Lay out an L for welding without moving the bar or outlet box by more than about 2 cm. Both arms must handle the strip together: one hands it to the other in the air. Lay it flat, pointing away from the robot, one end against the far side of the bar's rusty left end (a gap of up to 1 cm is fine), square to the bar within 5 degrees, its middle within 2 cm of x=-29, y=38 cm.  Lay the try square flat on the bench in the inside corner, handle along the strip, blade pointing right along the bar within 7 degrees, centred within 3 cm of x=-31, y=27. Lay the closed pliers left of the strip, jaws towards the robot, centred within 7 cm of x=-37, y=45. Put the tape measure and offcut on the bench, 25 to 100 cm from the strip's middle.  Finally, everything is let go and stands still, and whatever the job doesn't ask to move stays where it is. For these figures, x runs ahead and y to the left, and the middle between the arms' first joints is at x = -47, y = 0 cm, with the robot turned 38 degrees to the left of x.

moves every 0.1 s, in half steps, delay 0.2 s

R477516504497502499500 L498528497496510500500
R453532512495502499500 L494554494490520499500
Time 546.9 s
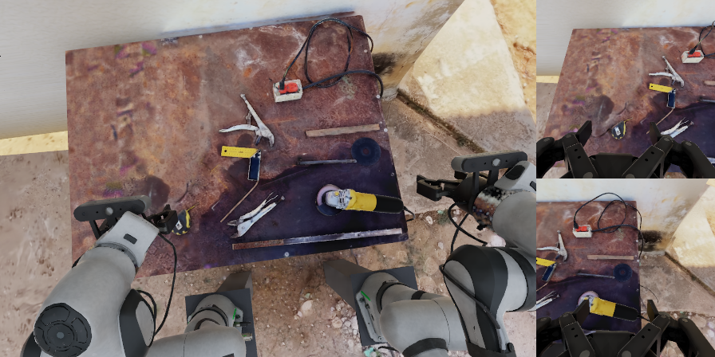C581 R599682280494588546599501512090e597638130 L428679262493587548599501511089e460638114

R431548518493504500500 L491578493486528499500
R417554524491506501500 L492590495483534499500
R413556526489506502500 L495592499484536500500
R413556526489506502500 L494590501483536503500
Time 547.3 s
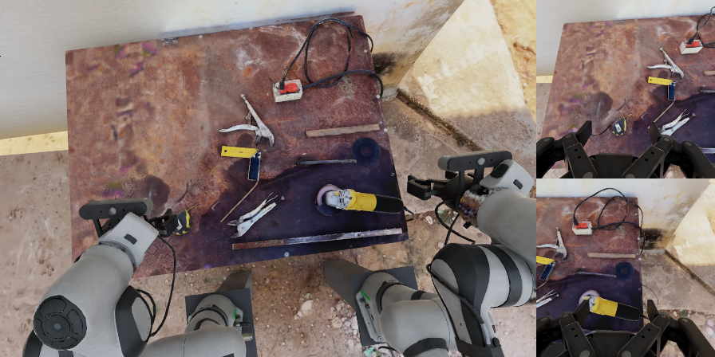C581 R594686281495590544599500511090e597636132 L427687260498590544600501503089e458637115

R415554525490506503494 L494588501484536505500
R415554525490508503494 L493588500484536505500
R415554525490508503494 L491588501484536505500
R414554524489508504500 L490590499483536506500
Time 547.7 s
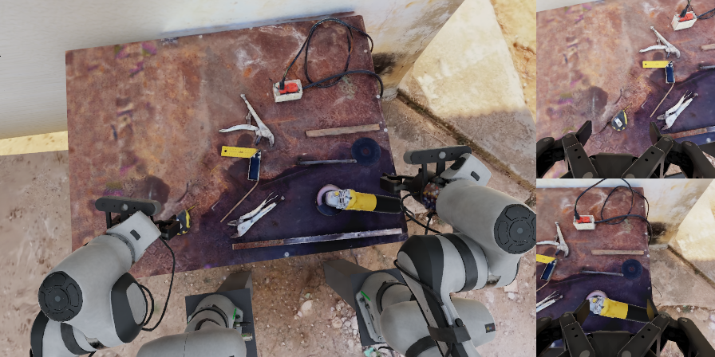C581 R582695284497592540600499509086e597630138 L426701259505593536599500486089e453633119

R412554525489506504500 L490590499484536508500
R411550527489506504500 L490590499484536508500
R410548528489506504500 L490590499485536509500
R408548529488508503500 L490590499485536509500
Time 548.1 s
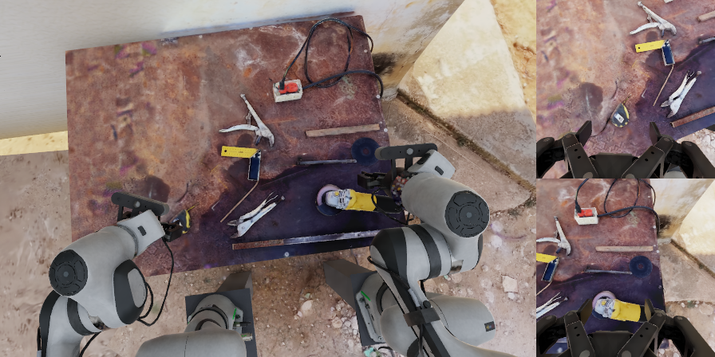C581 R571704286499593536600499507083e595623146 L425714258509596527595500470089e448627125

R406548530488508503495 L487592498485536509500
R406550530489508504495 L487592498485538509500
R407550532487506505494 L487594498484538512500
R409552531487508505500 L487594498484536512500
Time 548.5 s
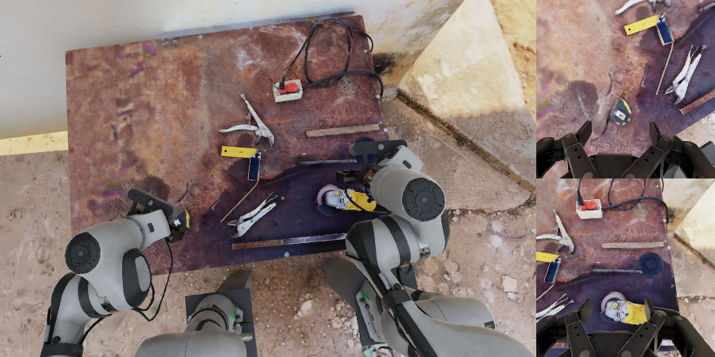C581 R558713289500595531600498504078e592617159 L424729256510598517588500452089e443620137

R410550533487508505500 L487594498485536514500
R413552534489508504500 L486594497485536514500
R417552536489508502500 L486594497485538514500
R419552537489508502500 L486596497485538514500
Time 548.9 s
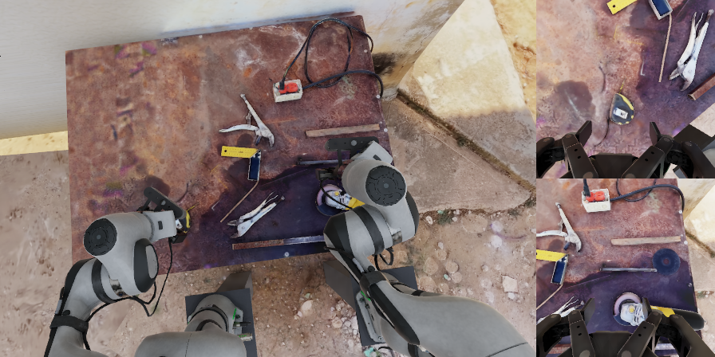C581 R547720291500597526600500503076e589613171 L422741255507599509580500440089e441615149

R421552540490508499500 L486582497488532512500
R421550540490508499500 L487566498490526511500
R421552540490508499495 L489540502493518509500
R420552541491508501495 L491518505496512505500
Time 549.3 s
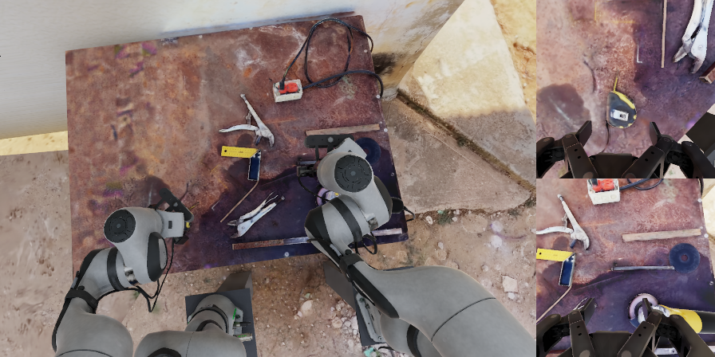C581 R534729294500598520600500500077e585611188 L421756254502600501568500427089e440611166

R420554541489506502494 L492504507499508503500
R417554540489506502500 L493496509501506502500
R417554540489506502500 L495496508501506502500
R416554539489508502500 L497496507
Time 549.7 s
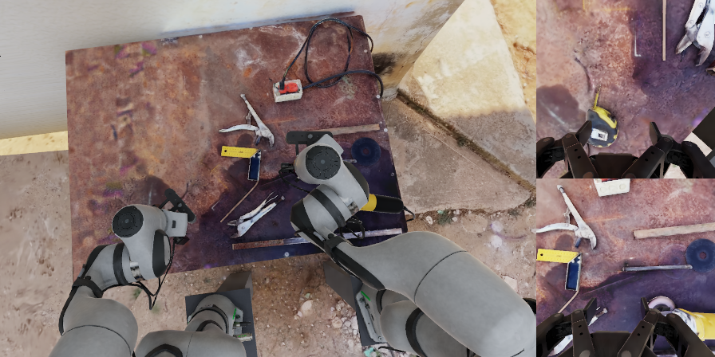C581 R524736296501599516600500498071e583611202 L420759253501600499566499425089e440611172

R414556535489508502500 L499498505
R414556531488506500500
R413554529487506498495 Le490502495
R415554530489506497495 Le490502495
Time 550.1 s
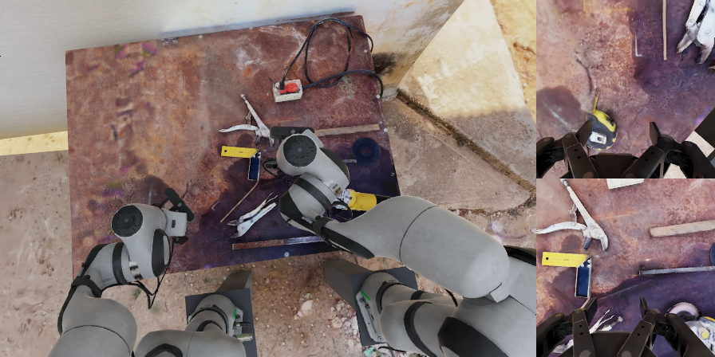C581 R512744300499599512600501495070e582616219 L420758254500600500565500424089e440611172

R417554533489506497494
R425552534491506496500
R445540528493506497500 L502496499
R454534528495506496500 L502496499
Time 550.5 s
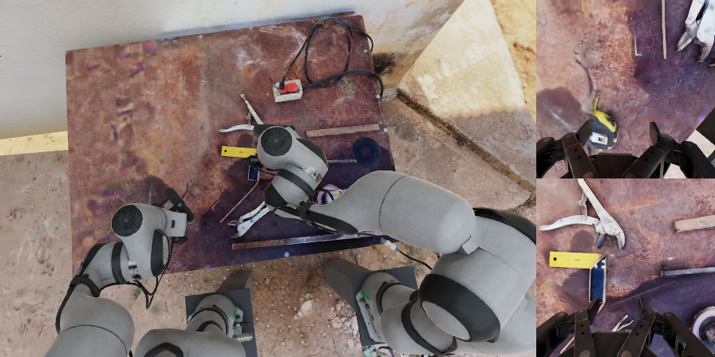C581 R500752302499600506600502493065e579623233 L420758254500600500563500423089e439611172

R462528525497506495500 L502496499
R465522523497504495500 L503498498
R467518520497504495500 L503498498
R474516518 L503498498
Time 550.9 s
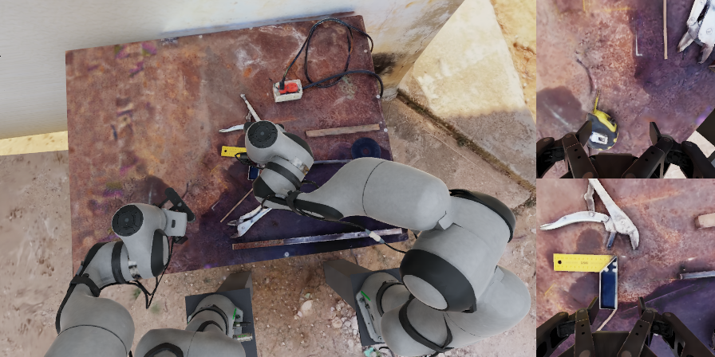C581 R492758305498600502600502491064e574630241 L420758254500600500564500423089e439611172

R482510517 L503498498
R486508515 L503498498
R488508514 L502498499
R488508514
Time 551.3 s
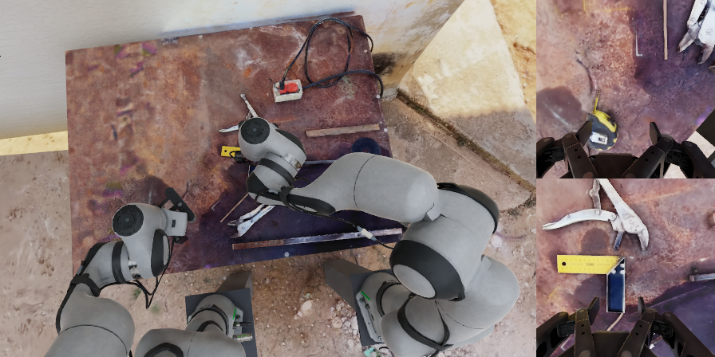C581 R489760306498600500600502491064e572633244 L420758254499600500564500423089e439611172

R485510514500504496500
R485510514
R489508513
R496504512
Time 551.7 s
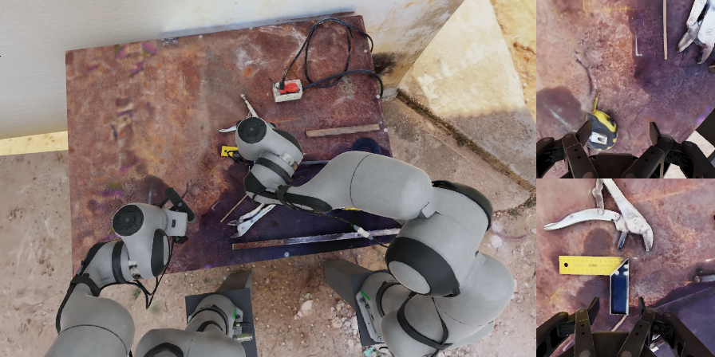C581 R487762306498600500600502491064e571635245 L420758254500600500564500423089e439611172

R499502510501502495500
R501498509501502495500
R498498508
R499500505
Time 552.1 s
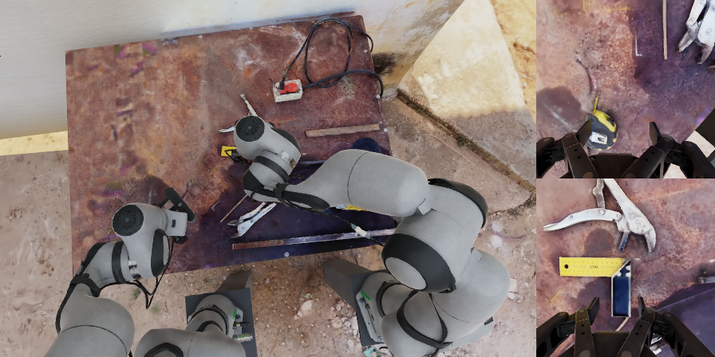C581 R486763307498600499599501490064e570636246 L420758254500600500564500423089e439611172

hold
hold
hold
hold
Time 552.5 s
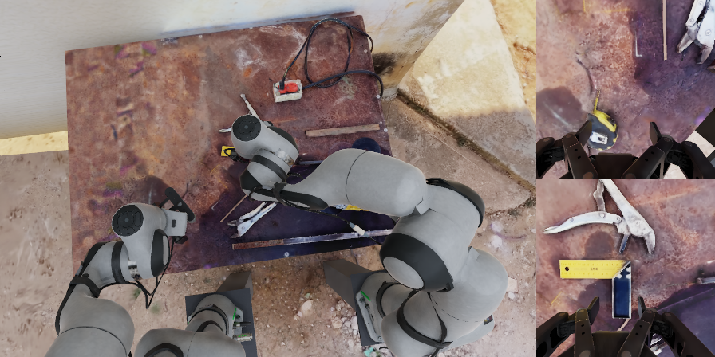C581 R486762308500600500599500489064e570637246 L420758254500600500564500423089e439611172

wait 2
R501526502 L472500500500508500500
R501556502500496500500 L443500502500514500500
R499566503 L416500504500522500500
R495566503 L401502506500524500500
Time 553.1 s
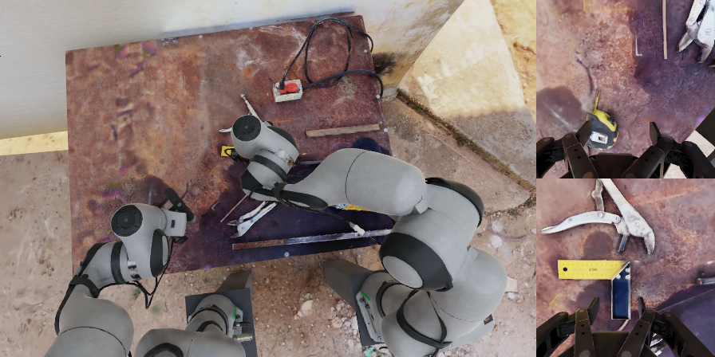C581 R486764308501600500599499490064e569637247 L419758254500600500563500423089e438611171

R490548503 L415518506498520501500
R490528506 L434538507497516502500
R490514506 L458548509495510503500
R491508505 L471552510495506508500
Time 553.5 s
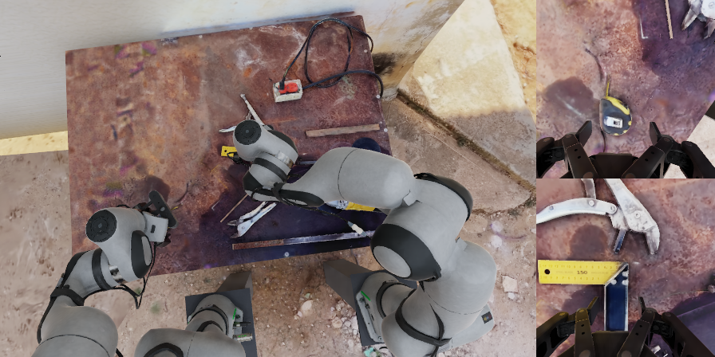C581 R487774308502600498600498491064e568642250 L407757254503600503555500416089e436611172

R491504505 L474560511493504509500
R493502504 L476562510493502509500
R493502504 L472562508495502508500
R493502504 L466554506495502510500
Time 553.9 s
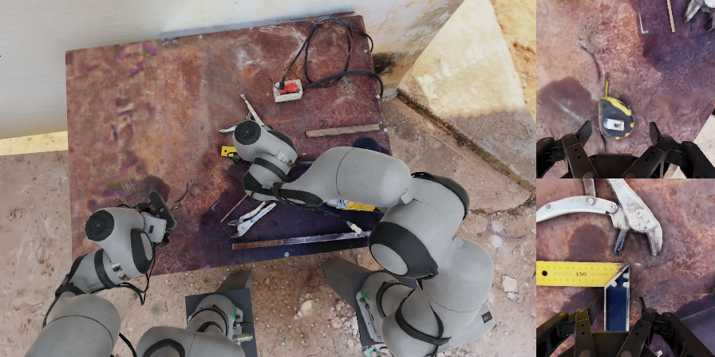C581 R487774308502600498600498491064e567642251 L407762254504600502553500415089e437611179

R493502504 L463548504496502512500
R494502501 L463542504496502512500
L467538503497502511500
L470536504496502509500
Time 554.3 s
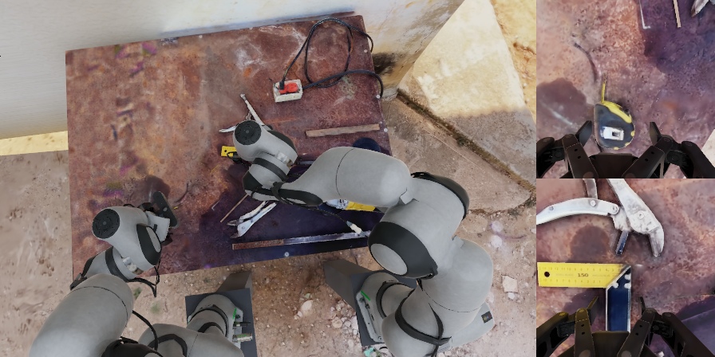C581 R486774308501600499600499491064e567643251 L407767255504600501553499415089e439612189

L472534503496502509500
L470534504496502509500
L469532502497502511500
L467530499497502511500
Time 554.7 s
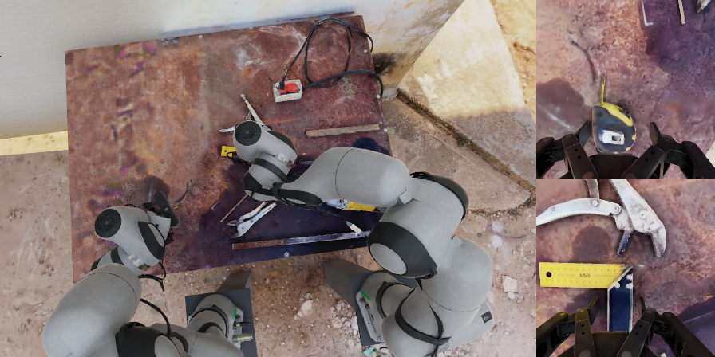C581 R486774308500600499600500491064e567643251 L407770255505600501553499415089e442612194

L466528497497500511500
L466524497496500509500
L466520497496500509500
L466518497498500508500
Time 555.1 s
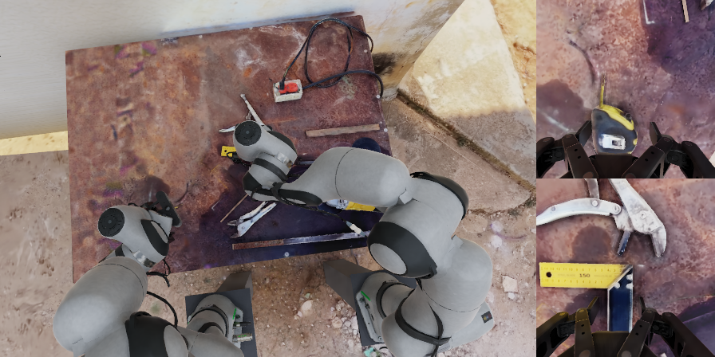C581 R486774308500600499600500491064e567643251 L408772255504600501553499415089e443613197

L467518496498500508500
L469518495498500508500
L473520493495502508500
L480518493495502508500
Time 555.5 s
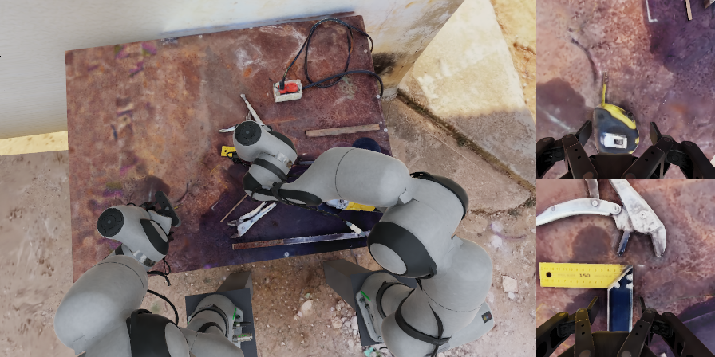C581 R486775308500600499600500491064e567643251 L406772256503600502553500415089e443614199

L488512496496500505500
L495506499
hold
L504496502
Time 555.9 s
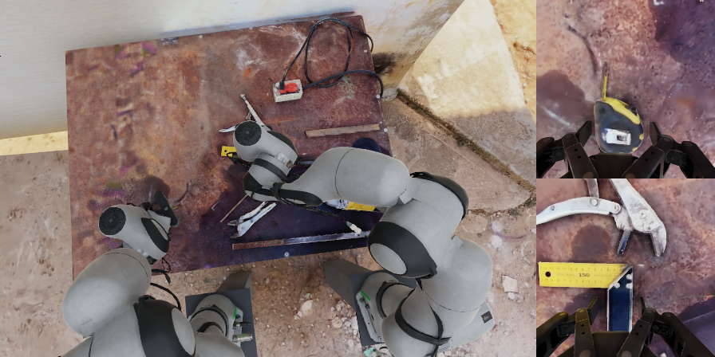C581 R486775308500600499600500491064e567643251 L403775255499600499552500415089e444615203

L505496501
L507496500
L507496500
L507496500
L507496500
L507496500
L507496500
R503498501500500500460 L507496500502500499460
R503498501500500500460 L507496500502500499460
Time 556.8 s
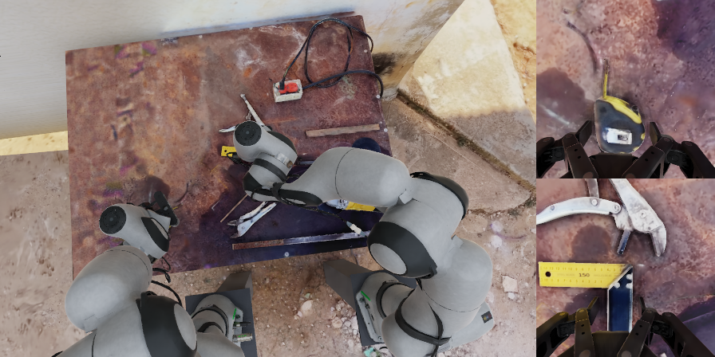C581 R486775308500600499600500491064e567643251 L403775255499600499552500415089e445615204

R503498501500500500460 L507496500502500499460
R502498499500500500460 L506496499502500499460
R502498499500500500461 L503498498502500499460
R502498499500500500461 L502496499502500499460
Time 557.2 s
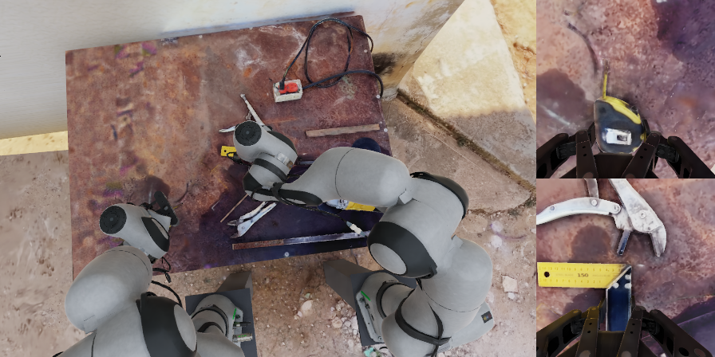C581 R486775308500600499600500491039e567643251 L403775255499600499553500415068e445615204

R502498499500500500461 L500496500502500499460
L498496501
L497496502
L496498500
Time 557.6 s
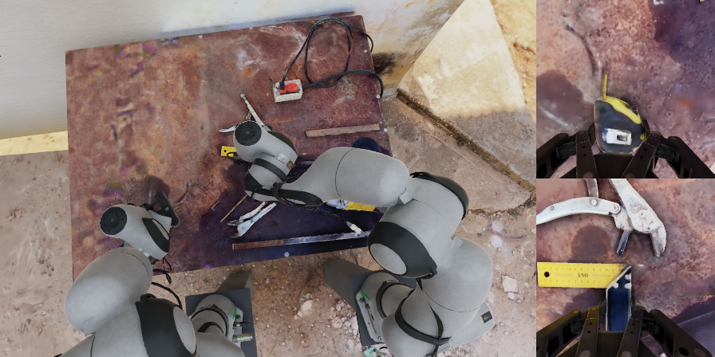C581 R486775308500600499600500491039e567643251 L404774255500600500553500415068e445615203

hold
R504454502500496500490 L487462501500494500490
R509408504500494500490 L477424500500488500490
R531398505500478500490 L457422502501472497490e451478387
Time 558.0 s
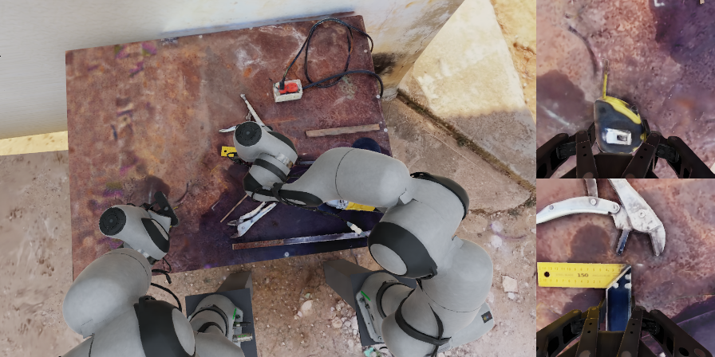C581 R486774308500600500600500491039e568642250 L403774255500600500553500415068e444614201

R551404500497462499490 L446432507503460493490e459486412
R565440496493450500490 L430458507504454495490
R573472494491446501490 L417484505499452498490
R570492493489446502490 L434526507494464501490
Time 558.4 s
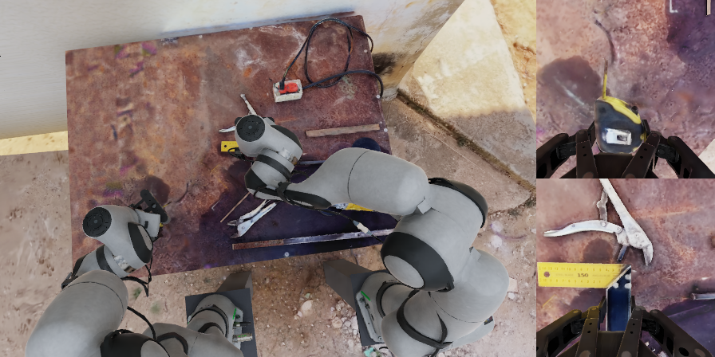C581 R490762312501600504600499502039e571636246 L397765255500600502565501424068e439612191

R564500494489446502490 L450560509490478503490
R556498497490444503490 L458570504485492509490
R552494501491444505490 L460572499481500516490
R550490502494444506490 L461558498483502515490
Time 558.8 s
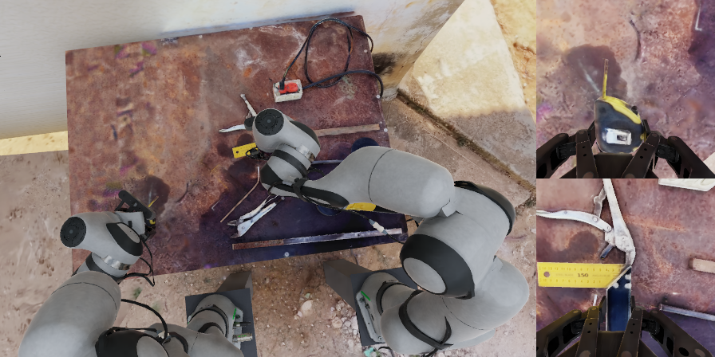C581 R503760313503600502596497528039e578632244 L392765256506600508579500438068e439613193

R552488506494444506490 L465544500487504510490
R554488505496442505490 L469528502492504507490
R555488507496442505490 L472520503494502506490
R556490508498442504490 L474516504496502505490
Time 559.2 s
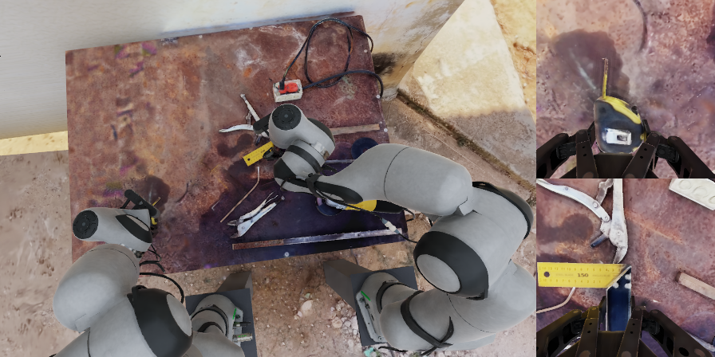C581 R513761315502600501585498553039e584630244 L391772255502600502579500439068e443616205

R555490509499442505490 L477514504495502503490
R556490511499442505490 L479516503493504504490
R557488513498442504490 L480516505493504504490
R558488514499442503490 L482516501493502504490
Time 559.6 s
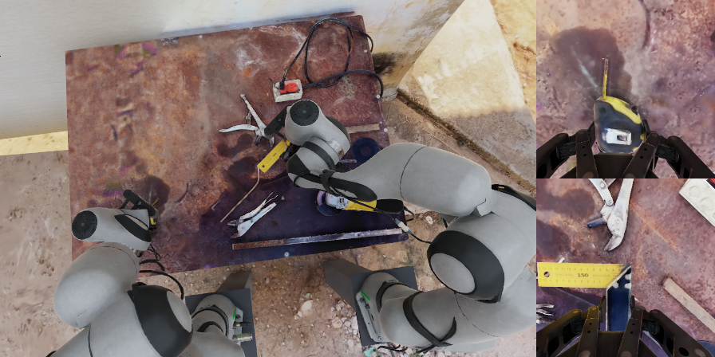C581 R525761317501600500564499577039e589628243 L389772256502600503579500439068e443616207

R556488515499442503490 L486516497493502504490e499512526
R556488515500442504490 L491514493494502501490
R554488517500444504490 L496508493
R536488513502458503490 L498500497
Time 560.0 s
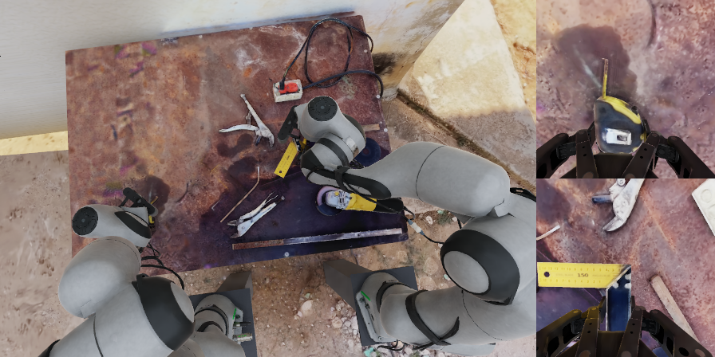C581 R534761318501600499544500590039e594627242 L388774256500600501578500438068e444618210

R531488512501462502490 L501496497
R523488512501464502490 L504496495
R521486511501466502490 L505496497
R519486512502470503490 L505496497
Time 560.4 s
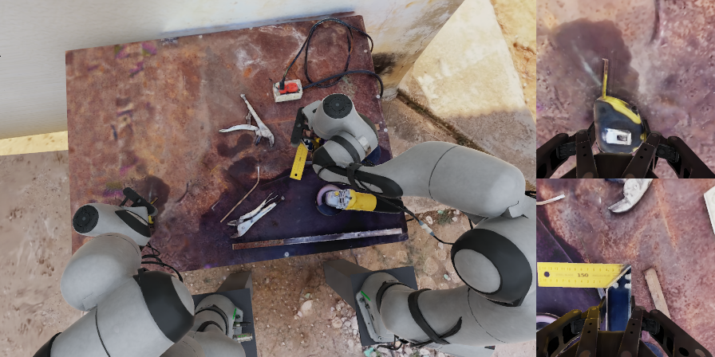C581 R542761320501600499525501597039e598626241 L387775256500600500578500438068e443618211

R512486512502478503490 L505496497
R509486511502480503490 L505496497
R509486511501480502490 L505496497
R509486511501478502490 L505496497
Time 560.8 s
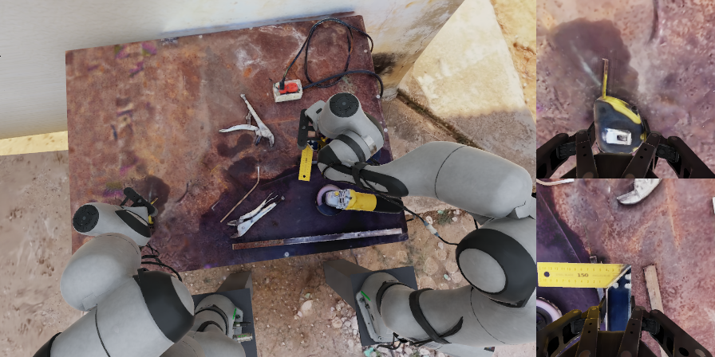C581 R546761320501600499513501599039e599626240 L387775256500600499578500437068e443618211

R512486512501478502490 L505496497
R511486510501480502490 L506496499
R506486510501486502490 L506496499
R501486509501490502490 L504496500
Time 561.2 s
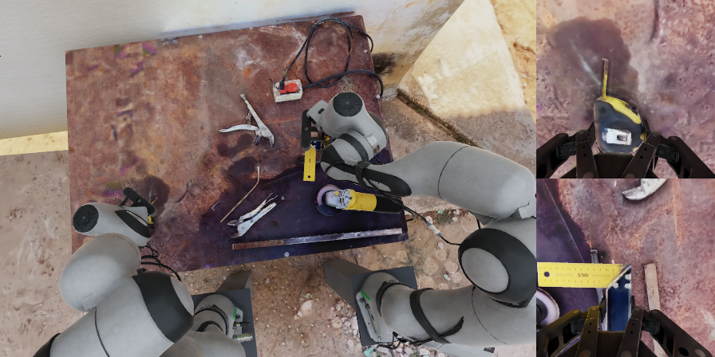C581 R548761321501600499506501600039e600626240 L387775256500600499578499438068e443618211

R495486508502492503490 L505496501
R492486507502492503490 L504496502
R493486509502492503490 L502496503
R495488508501494502490 L500496504
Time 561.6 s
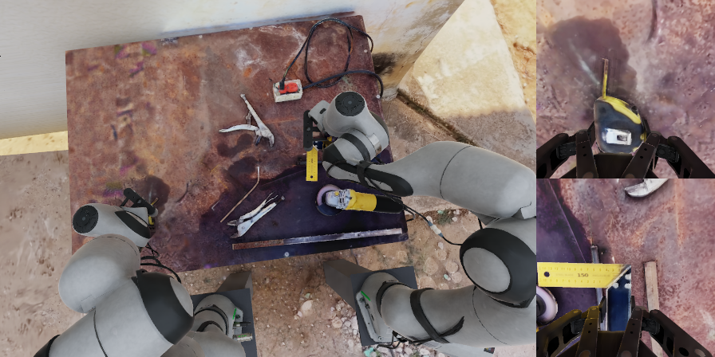C581 R549761321501600500503500600039e601626240 L387775255500600499578499438068e443618211

R497492507 L498498504
R498496504
hold
hold
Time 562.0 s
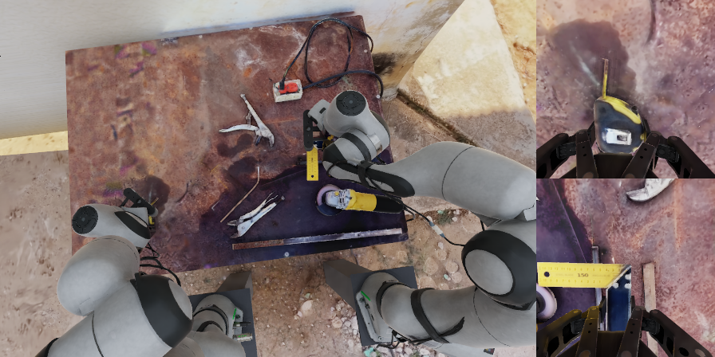C581 R549759322501600500501500600039e601625239 L388774256501600500578499438068e443618210

hold
L498500501501500502520
L498500501501500502520
L498500501501500502520
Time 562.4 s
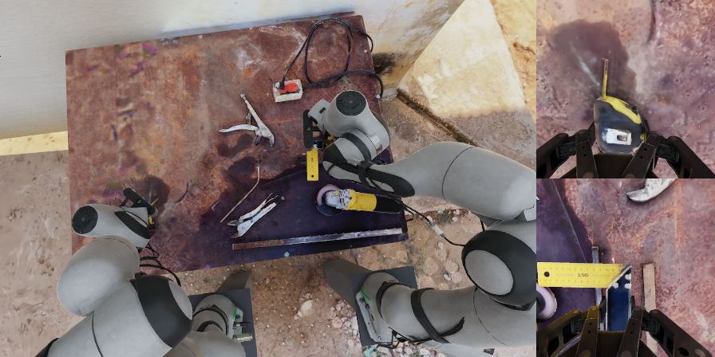C581 R549759322501600500500500600039e601625239 L388774256501600500578499438068e443618210

L498502501501500502516
hold
hold
L503504498
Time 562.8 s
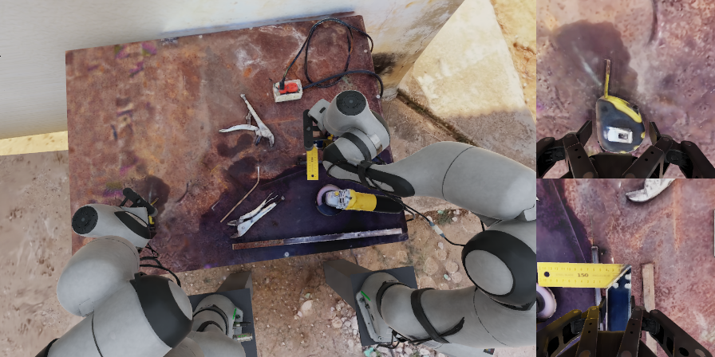C581 R549759322500600501500499600039e601625239 L387774256500600500578500438088e443618210

L503502498
hold
hold
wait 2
L508456502
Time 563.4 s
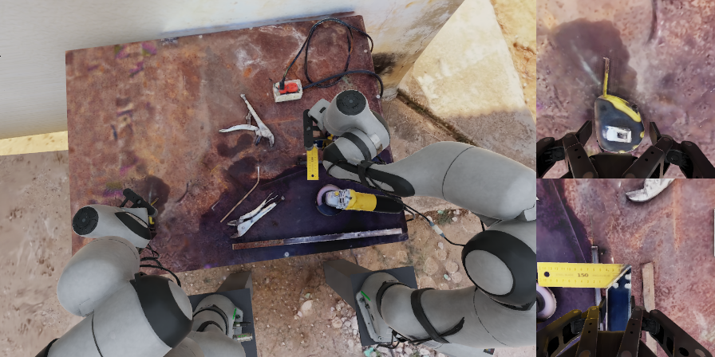C581 R549759322501600501501499600039e601625239 L387774255500600500578500438089e443618210

L513412502
L545410506501500497500
L583426506504500491500e447462329
L581454503507500489500
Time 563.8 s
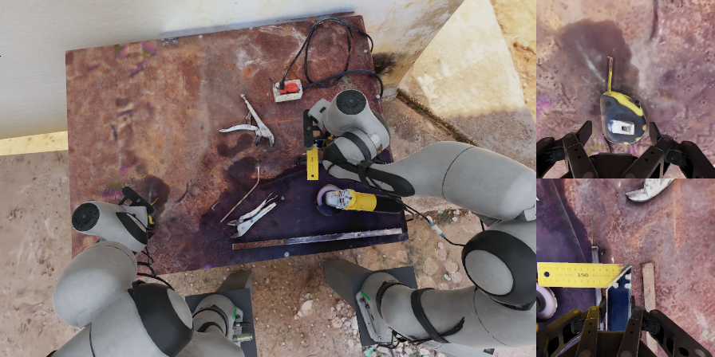C581 R549759322501600500501500600039e601625239 L386769256495600497577502437089e443616204

L584476501505502490500
L579488499501502495500
L583494499499504498494
L586494504498504501494
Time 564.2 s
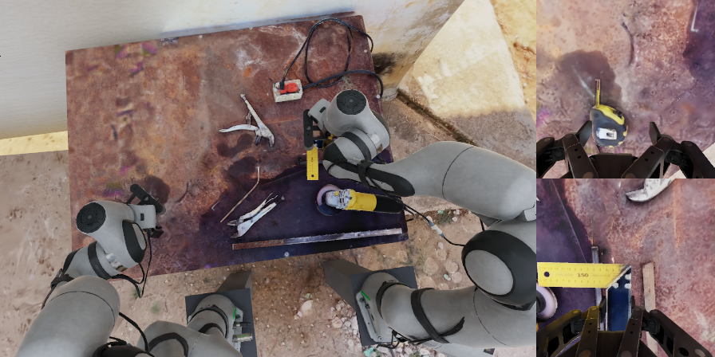C581 R549759322500600500501500600039e601625239 L398762257500600501577501436089e437612186

L586492504497504502492
L585492505
L584492504498502501500
L584492504498504501500
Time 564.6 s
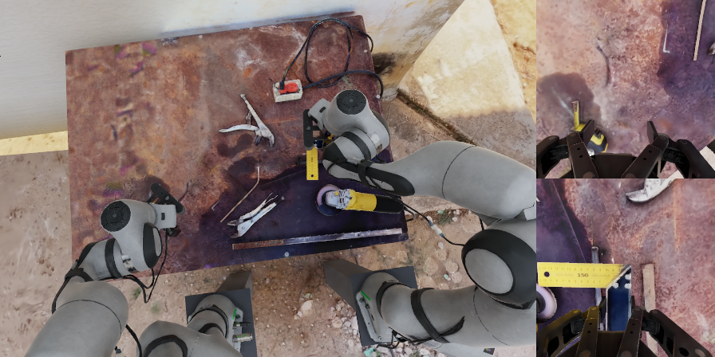C581 R548759322500600500501500600039e601625240 L414763258501600501574500433082e437611182

L585492502
L586492504498504501500
L586492504498504504495
L585494505498504504495
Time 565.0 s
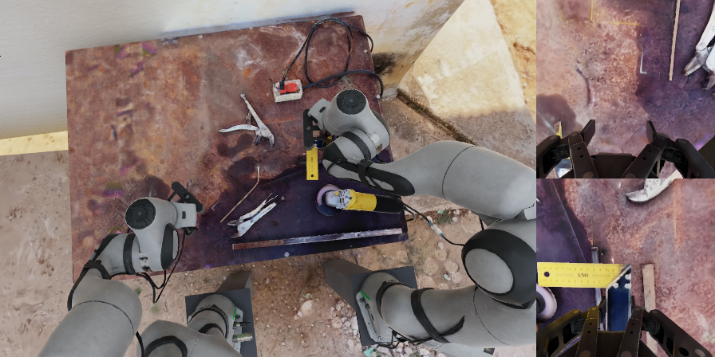C581 R548759322500600500501500600039e601626240 L428763259501600501573500431081e438611180

L585494505498504504493
L585496505
L587496506498502501500
L590496507498502501500
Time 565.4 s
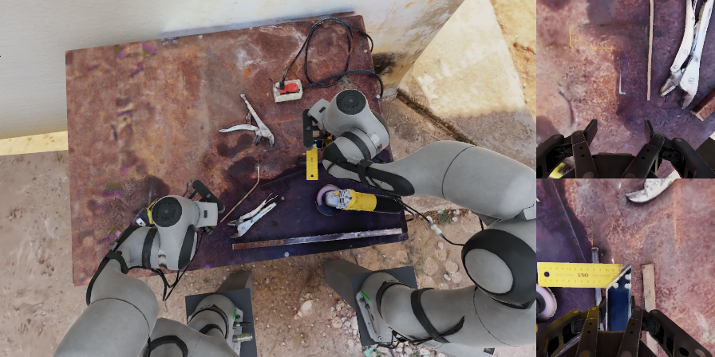C581 R548759322500600500501500600039e601626240 L444762260500600501570500428074e440611180

L592498506498502501500
L592498506497502502500
L591500508497502502494
L589502512497502502494
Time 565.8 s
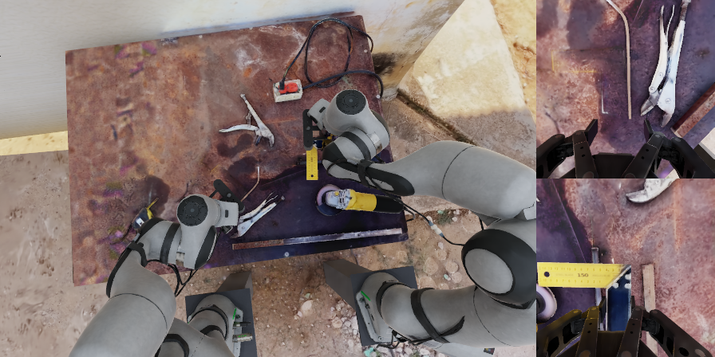C581 R548759322500600500501500600039e601626240 L457762261501600502567501426074e442610181

L588504515497500502492
L580508517496500505500
L557512517495500508500
L545516517495500508500
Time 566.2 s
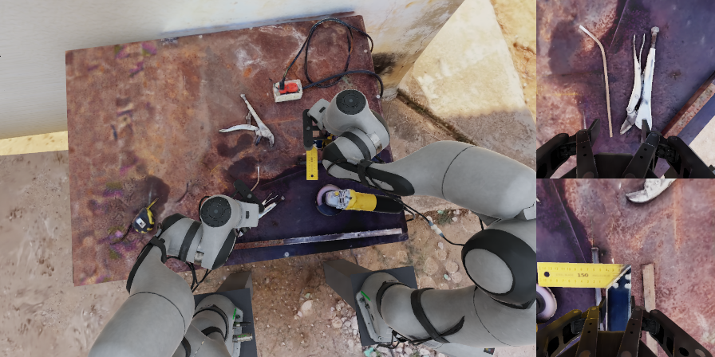C581 R548759322500600500501500600039e601626240 L473760261503600502565500424067e444610182

L536518518493498509500
L534520517493498509500
L531520516493498509500
L525520515493498509500
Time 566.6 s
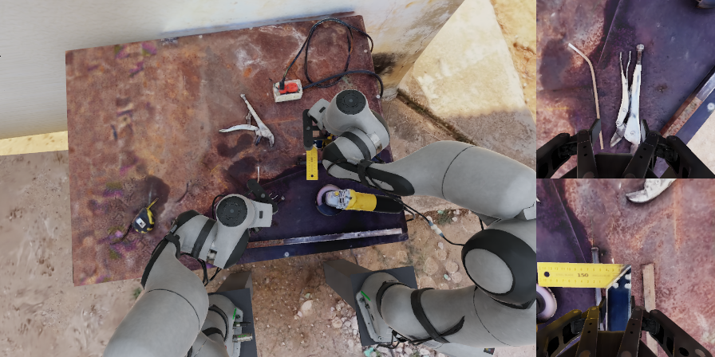C581 R548759322500600500501500600039e601626240 L482759261504600503563500423066e447610184

L521518515493496509500
L517518513493496509500
L517518513495496508500
L516518511493496509500
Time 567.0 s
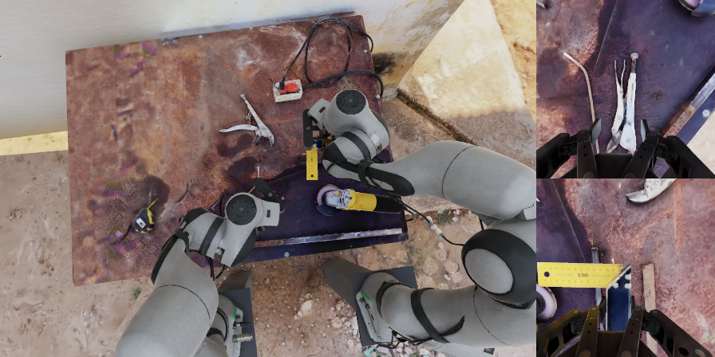C581 R548759322500600500501500600039e601626240 L486760262503600503563500422066e449610186

L516518511493496509500
L511518510492496507500
L506520510492496507500
L501520509493496509500
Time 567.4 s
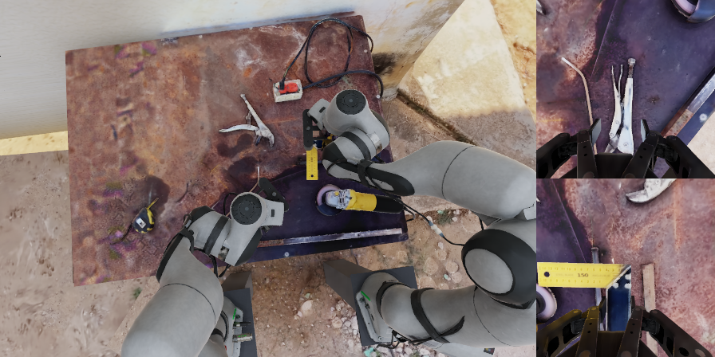C581 R548759322500600500501500600039e601626240 L489759263503600503563500422066e450610187

L498520508493498509500
L498518508493498509500
L498518508493498509500
L498518508495498508500
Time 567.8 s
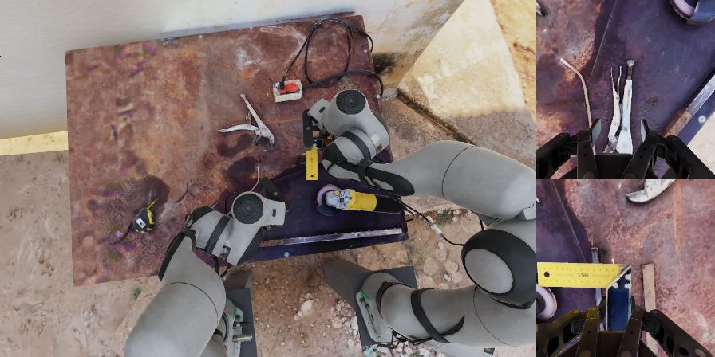C581 R548759322500600500501500600039e601626240 L489760263503600502563500422066e452611188

L499516505496498505500
L498512501
L497506499
hold
